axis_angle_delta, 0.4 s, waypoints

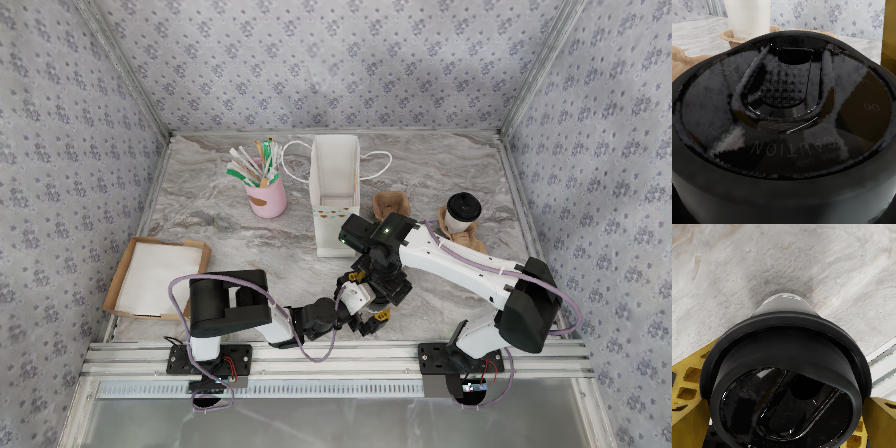R 143 -105 129, -1 0 -100, -69 -72 0, 77. L 139 -98 69, 50 -83 -25, -86 -52 0, 92. Camera -166 -11 952, 50 1 -87, 0 -100 -1

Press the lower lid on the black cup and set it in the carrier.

right position: -0.2 -0.4 0.2; rotation: -0.90 0.43 -0.02 1.0; gripper: 7.2
left position: -2.4 4.0 1.5; rotation: 0.88 0.48 0.00 6.5; gripper: 9.3
